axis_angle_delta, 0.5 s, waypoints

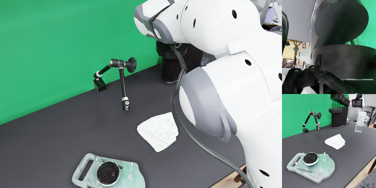R 762 -192 361, 30 -45 -84, 90 44 9, 85. Camera 79 272 871, 59 -27 -76, -42 -91 0

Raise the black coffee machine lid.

position: -0.4 -6.4 3.8; rotation: 0.46 0.36 -0.81 3.7
